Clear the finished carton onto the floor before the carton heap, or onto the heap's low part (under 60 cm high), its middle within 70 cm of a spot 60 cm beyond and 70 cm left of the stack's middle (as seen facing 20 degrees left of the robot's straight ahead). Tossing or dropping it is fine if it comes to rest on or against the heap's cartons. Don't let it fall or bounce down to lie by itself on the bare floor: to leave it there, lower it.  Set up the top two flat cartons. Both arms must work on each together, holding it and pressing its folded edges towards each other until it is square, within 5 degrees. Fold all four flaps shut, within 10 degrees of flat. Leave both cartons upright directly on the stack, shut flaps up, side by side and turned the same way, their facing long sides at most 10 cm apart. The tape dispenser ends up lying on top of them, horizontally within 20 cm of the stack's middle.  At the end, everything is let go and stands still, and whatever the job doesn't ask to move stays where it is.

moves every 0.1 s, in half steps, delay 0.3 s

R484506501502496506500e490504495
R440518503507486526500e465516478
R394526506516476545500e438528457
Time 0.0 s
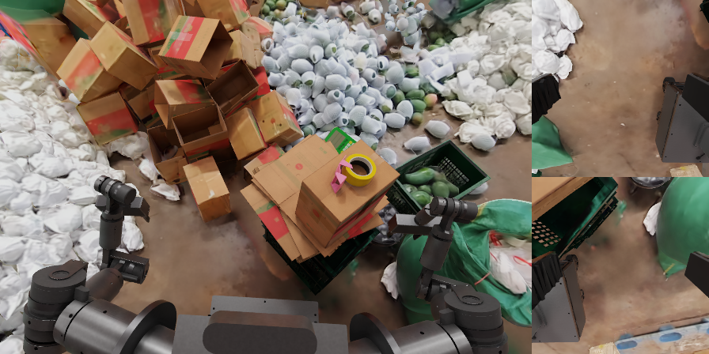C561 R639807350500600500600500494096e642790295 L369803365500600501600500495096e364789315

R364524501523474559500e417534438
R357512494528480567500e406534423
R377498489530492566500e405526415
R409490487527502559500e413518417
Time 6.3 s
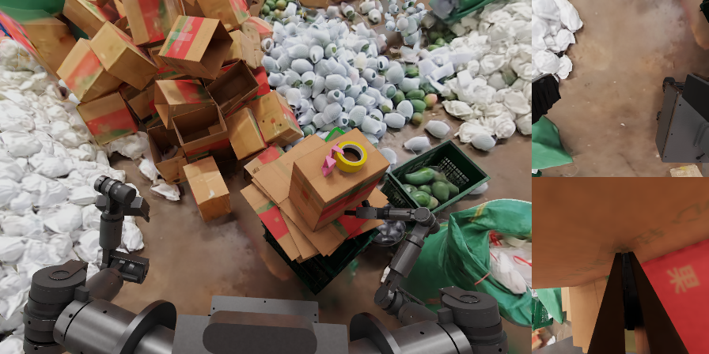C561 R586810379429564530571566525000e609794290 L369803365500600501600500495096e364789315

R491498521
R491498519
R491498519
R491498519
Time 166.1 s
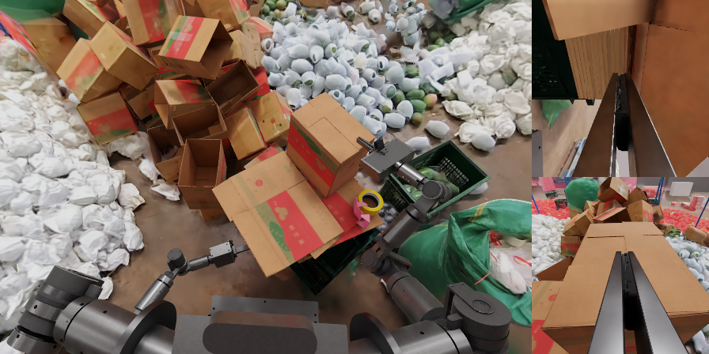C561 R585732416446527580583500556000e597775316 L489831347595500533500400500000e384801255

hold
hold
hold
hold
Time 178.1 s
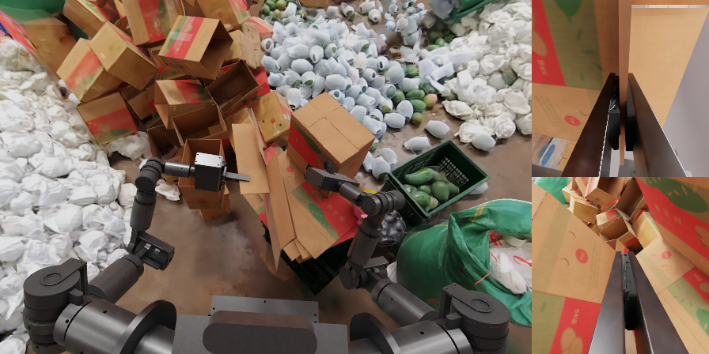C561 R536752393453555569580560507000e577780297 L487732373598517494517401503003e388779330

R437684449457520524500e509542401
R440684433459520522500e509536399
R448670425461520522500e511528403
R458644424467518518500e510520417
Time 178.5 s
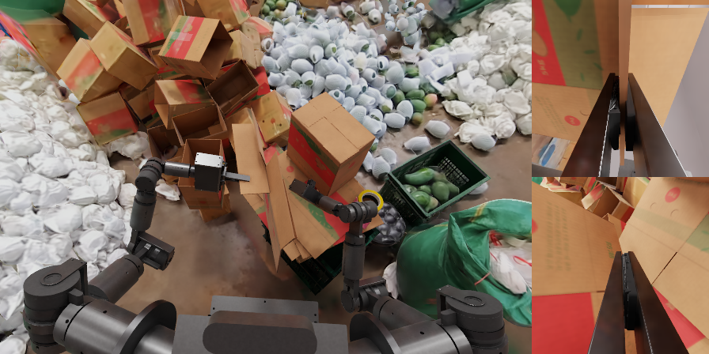C561 R524785387451563560567571480000e578787281 L487732373598517494517401503003e388779330

R470610436475514511500e507512438
R484564459484508507500e504506464
R495522484494504502500e503502486
R498504496
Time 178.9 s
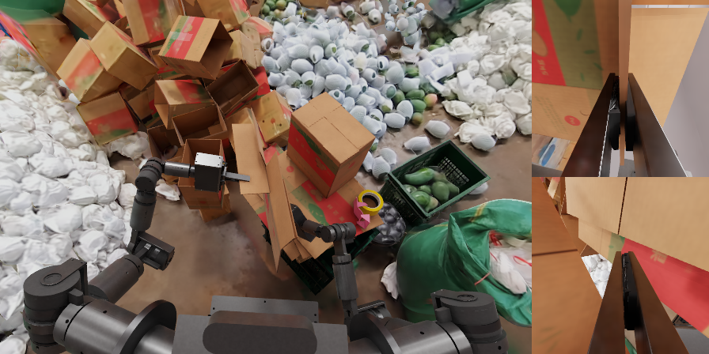C561 R514818372449570550552571452000e580792265 L487732373598517494517401503003e388779330

hold
hold
hold
R502508500
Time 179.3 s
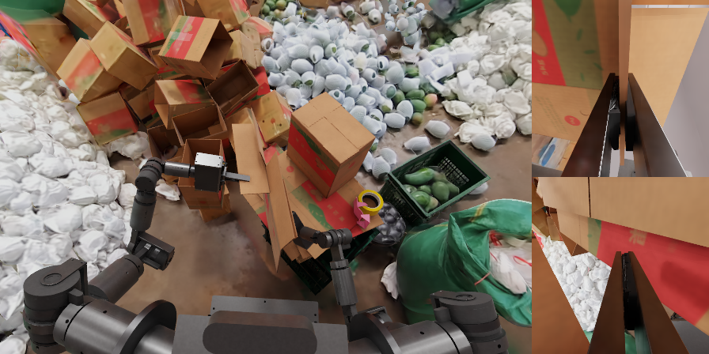C561 R513820370449571550551571451000e580793262 L487732373598517494517401503003e388779330

R502516502
R502518502
R504516502e529512510
R508514502e533514512
R512508505
R512502505
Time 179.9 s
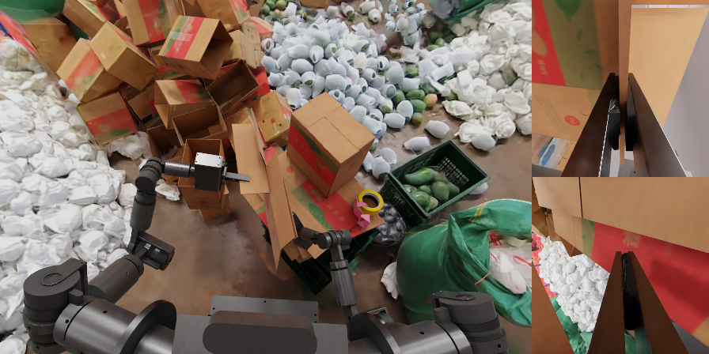C561 R514823370449571549550571450000e583794262 L487732373598517494517401503003e388779330

R510500505
R508500506
R510500505
R512500505e519506509
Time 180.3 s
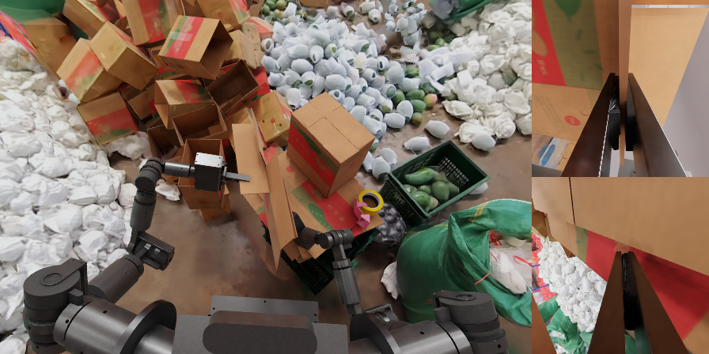C561 R516824371449571549550571450000e586795264 L487732373598517494517401503003e388779330

R514500507e521506511
R517500509
R510500505
R510500505
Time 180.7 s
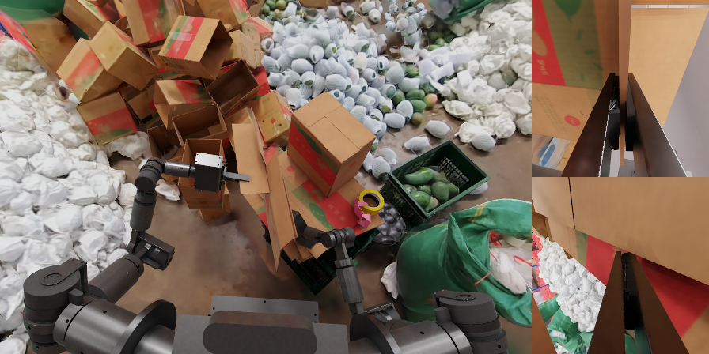C561 R518824372449571549551571451000e588796265 L487732373598517494517401503003e388779330

R516500507
R512500505
R510500505
R514500507
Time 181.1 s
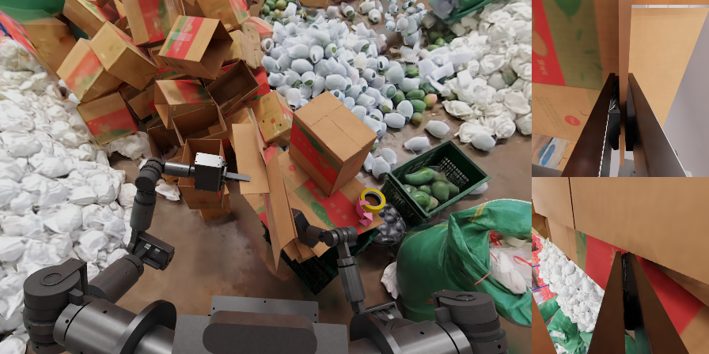C561 R521824373449571549550571450000e590796266 L487732373598517494517401503003e388779330

R510500505
R510500505
R512500507
R512500507
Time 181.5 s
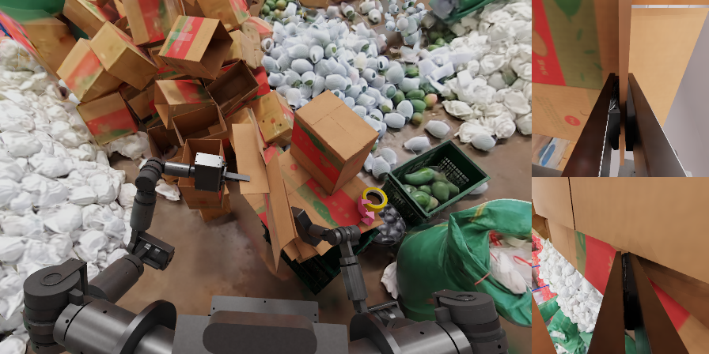C561 R523824374449571549550571450000e591797267 L487732373598517494517401503003e388779330

R502492502
R496486498
R492484496
R492484496
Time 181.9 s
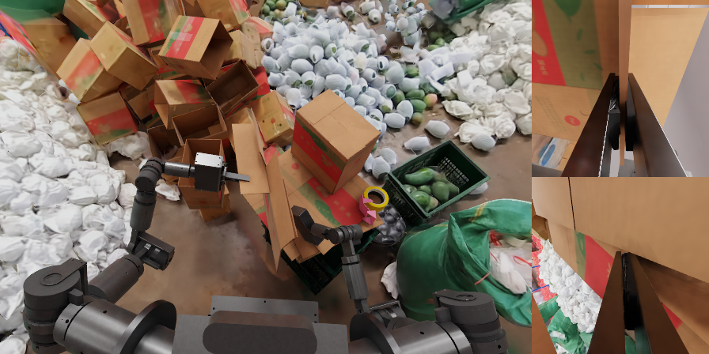C561 R525823375450571549551571451000e592797267 L487732373598517494517401503003e388779330

R492482496
R492482496
R494488498
R498494500
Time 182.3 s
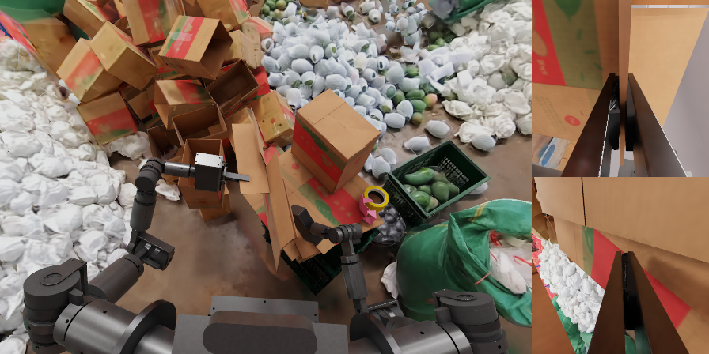C561 R523820375450571549551571450000e591796268 L487732373598517494517401503003e388779330

hold
hold
hold
R498494508502498500500e498498506
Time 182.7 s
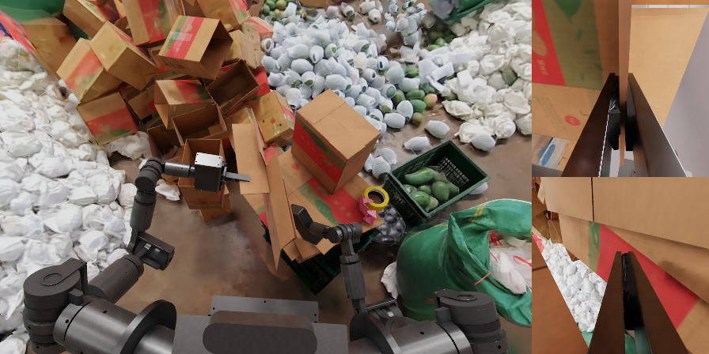C561 R522818374449571549551571451000e589795269 L487732373598517494517401503003e388779330

R494478528506492500500e491492527
R487456557512488497500e481484551
R480430579518484497500e474472574
R473404594522478499500e467460592
R470380604526474499500e464446604
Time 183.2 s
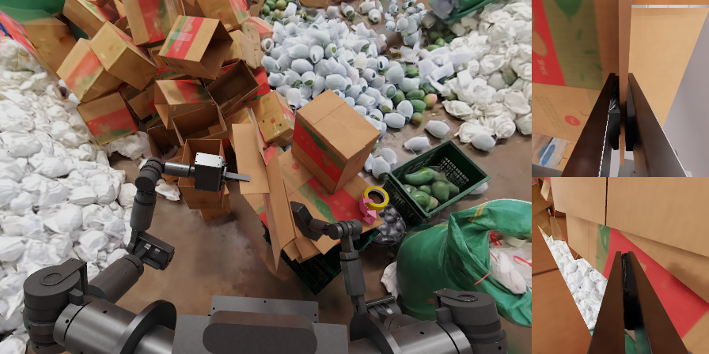C561 R521813381448569550554572457000e587793275 L487732373598517494517401503003e388779330

R466358604530470498500e462432608
R461340600534468498500e462420608
R459326590538468500500e466410604
R458316574538468500500e469404596
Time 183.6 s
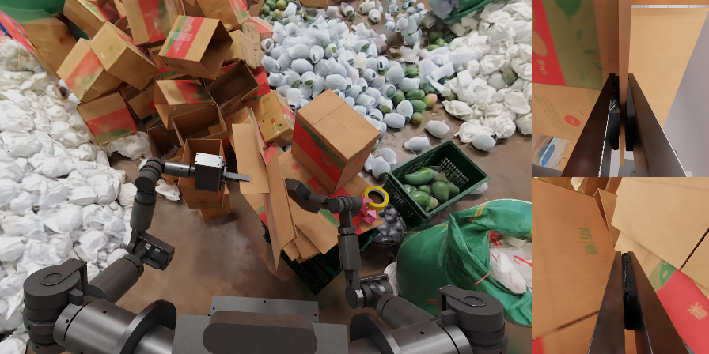C561 R514788402438560551562577484000e580782295 L487732373598517494517401503003e388779330

R461316556538468500500e473400586
R464322542538470500500e478402571
R467340526534474500500e481410557
R475366513530478502500e486424541
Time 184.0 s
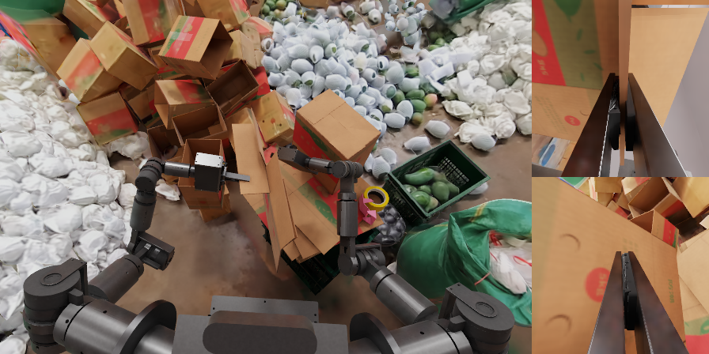C561 R505750419426546549562575523000e573762316 L487732373598517494517401503003e388779330

R482400507522484501500e492444529
R490442503512492499500e495466516
R496478500e498488504
hold
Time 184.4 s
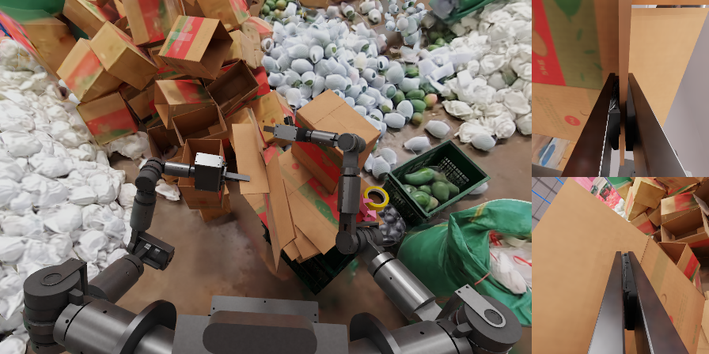C561 R499721423418535544555567549000e570747326 L487732373598517494517401503003e388779330

hold
hold
hold
R490504499
